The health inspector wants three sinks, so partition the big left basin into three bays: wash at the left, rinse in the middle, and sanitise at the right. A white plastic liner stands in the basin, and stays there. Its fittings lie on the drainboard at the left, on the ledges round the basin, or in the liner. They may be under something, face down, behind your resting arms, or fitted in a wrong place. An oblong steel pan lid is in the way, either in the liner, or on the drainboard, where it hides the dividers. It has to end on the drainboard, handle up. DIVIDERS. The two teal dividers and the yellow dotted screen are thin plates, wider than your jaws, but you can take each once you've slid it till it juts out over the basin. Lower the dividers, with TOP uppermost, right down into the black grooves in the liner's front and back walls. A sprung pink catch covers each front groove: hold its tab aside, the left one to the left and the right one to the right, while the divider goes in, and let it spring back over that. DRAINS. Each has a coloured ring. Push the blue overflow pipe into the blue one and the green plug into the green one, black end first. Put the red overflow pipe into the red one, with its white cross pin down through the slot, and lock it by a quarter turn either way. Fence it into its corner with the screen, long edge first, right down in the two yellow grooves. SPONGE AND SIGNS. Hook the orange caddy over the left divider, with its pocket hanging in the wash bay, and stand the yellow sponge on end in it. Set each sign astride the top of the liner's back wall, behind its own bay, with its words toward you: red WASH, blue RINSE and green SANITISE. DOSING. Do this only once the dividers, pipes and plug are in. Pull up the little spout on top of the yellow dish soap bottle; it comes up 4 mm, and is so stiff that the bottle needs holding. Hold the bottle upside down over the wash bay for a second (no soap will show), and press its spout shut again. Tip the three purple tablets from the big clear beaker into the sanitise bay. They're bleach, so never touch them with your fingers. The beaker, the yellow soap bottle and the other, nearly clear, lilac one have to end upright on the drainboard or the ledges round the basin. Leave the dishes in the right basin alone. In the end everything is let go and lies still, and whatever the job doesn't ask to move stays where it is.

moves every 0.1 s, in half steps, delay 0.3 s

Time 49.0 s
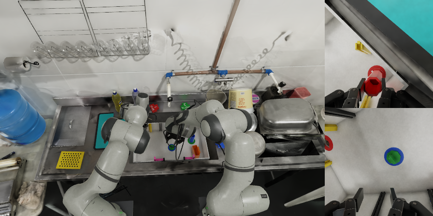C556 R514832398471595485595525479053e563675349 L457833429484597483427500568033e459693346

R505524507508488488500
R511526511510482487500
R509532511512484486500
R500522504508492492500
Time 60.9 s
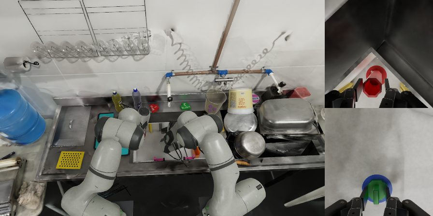C556 R518859403500600500593500537035e542696353 L457841430483597515568500574044e453690348

R501498502500500500464
R500498500500500500467
R500500500500500500477
R499500498500500500486
R500500500500500500490
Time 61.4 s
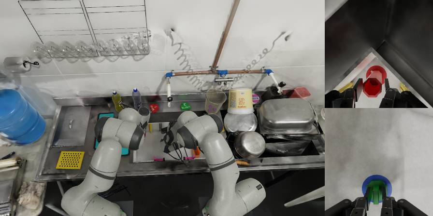C556 R518859403500600500593500537014e542696353 L457841430483597515568500574044e453690348

R500500500500500500490
R500500500500500500490
R500494500
R500486500
R500482500
R502482499
R502482499
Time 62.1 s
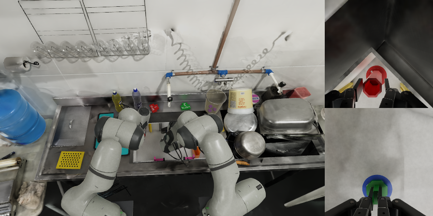C556 R518859403500600500593500537010e542695352 L457841430483597515568500574044e453690348

R502478499
R500466500
R502460499
R501476497
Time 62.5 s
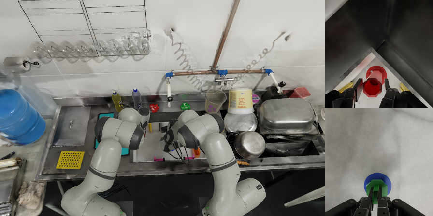C556 R518855403500600500593500537010e543692351 L457841430483597515568500574044e453690348

R501494497
R500506500
R501504502
hold
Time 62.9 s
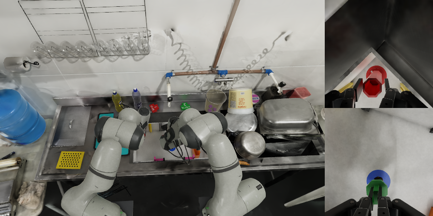C556 R518848403499600500593501538010e544686349 L457841430483597515568500574044e453690348

hold
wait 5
R533472497497502499490 L509462492500502500514
R567442493496504500490 L519424483500502500514
R577430487494504501490 L538432467498506501511
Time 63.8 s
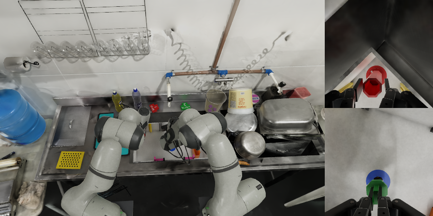C556 R518849403500600500593500537010e544686349 L457841430483597515568500574044e453689347

R562442487 L547472456498512501500
R544460486496502500490 L555504455499514498500
R524476490 L531502476499506498500
R531470491498502501490 L530492479500506500500
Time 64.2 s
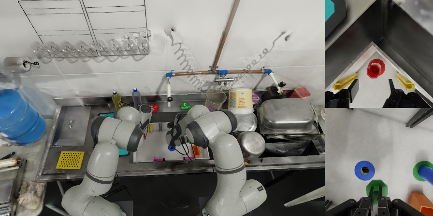C556 R530839402500600498594501535010e551677347 L463829426484598515571501571058e453680342

R541466489500504500490 L542496471498512501500
R557456485498506501490 L564500456497514499500
R535466491 L540498472499508498500
R533472490498502501490 L535498481500508500500
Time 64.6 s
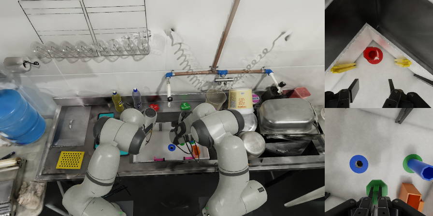C556 R537833401501600496595501533010e556672344 L471830419486598516576501565058e456678339

R538472488500504500490 L546502476500512500500
R557458485501506502490 L568502467500516500500
R538468488 L544500477500510500500
R534474488500504500490 L537502489500508500500
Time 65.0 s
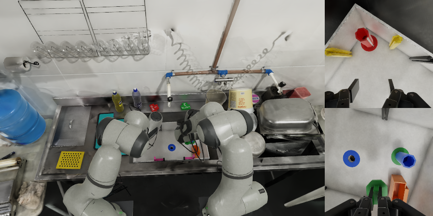C556 R546826399501600496596500530010e561666340 L481830413487598516581501559058e460677336

R536472487500506500490 L549504492500512500500
R555458485500508500490 L574506486500514500500
R538468488 L550506490500508500500
R534474494501504502490 L541506500500508500500
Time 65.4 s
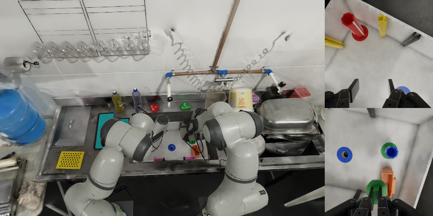C556 R555820398501600497597500526010e566660336 L492830408489598517586501551058e464677333

R540472496503506501490 L551508507502512499500
R559460495503508501490 L577512502503516501500e533528495
R538470493 L551510498501510502500
R530474500500502500490 L544508507501508502500
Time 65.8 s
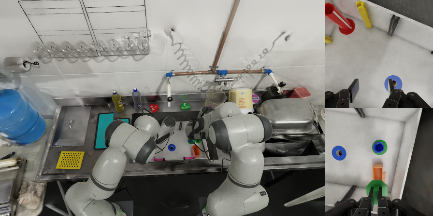C556 R566813397500600498598500520010e570655330 L505831406491598518590500543058e469679332

R538470508500506500490 L550506516503512501500
R557458513500508500490 L573512513503514501500
R537470506 L551510502501508502500
R529478512500502500490 L543504510500508500500
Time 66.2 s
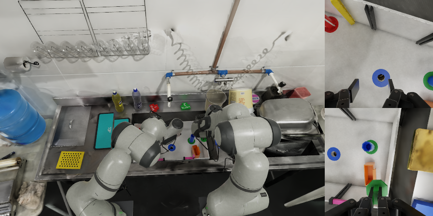C556 R573807397500600499599500517010e573652326 L516832406492598520593500536058e473683331

R534474518500504500490 L553502517502512499500
R551460528500506500490 L573506514502516499500
R534470514 L551510507501510502500
R526476515498502501490 L545504514501510502500
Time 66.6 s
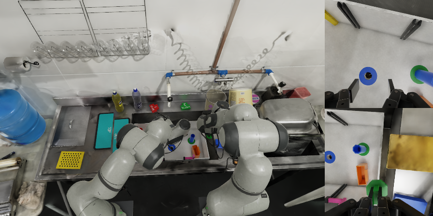C556 R582801400500600499599500513010e576650322 L527833408493597522596500528058e477688331

R532476523500504500490 L554498520502514499500
R547466534 L571500518502514499500
R533476521 L546504511501510502500
R519484514498502501490 L535502511501508502500
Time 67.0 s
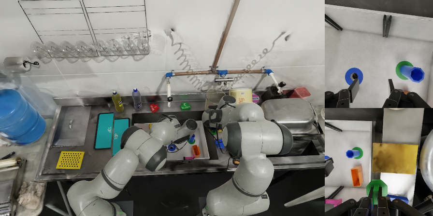C556 R590795405500600500600500509010e578649321 L539834410495597524598500518058e480694332

R517486515 L534498514500508500500
R524484516499502503490 L535500511500508500500
R520486511 L526502511500506500500
R512490508501502502490 L519502509500506500500
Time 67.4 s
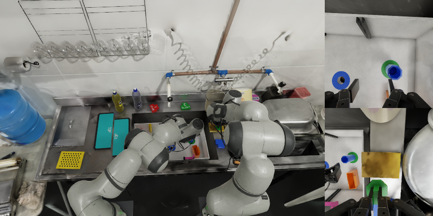C556 R597790410501600500600499507010e580649321 L550834412497597525599500510058e482700332

R506494508 L517500508
R507494506 L516500506500502500500
R509494505 L514502507500504500500
R509492505 L513502505
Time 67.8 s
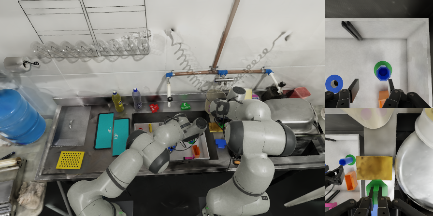C556 R601787413500600500600500505010e581650321 L555833413498597525600500505058e483704332

R507492506 L513500505500504500500
R503496503498500501490 L509500505
L504500505
hold
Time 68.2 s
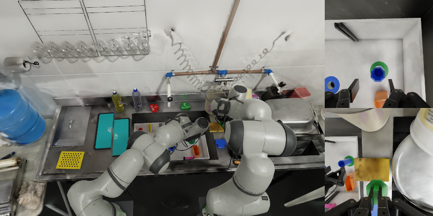C556 R602786414500600500600500505010e581650321 L558834414499597525600500503058e484706333

hold
hold
hold
L499522507
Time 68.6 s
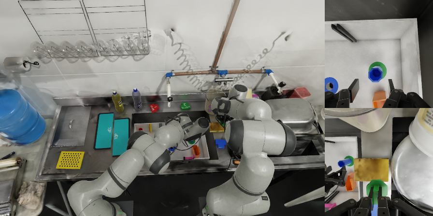C556 R603785415500600500600500505010e581650322 L559833414499597526600500502058e484707333

L500536511500498500500
L500542511
L503518507
L502510506
L502512506
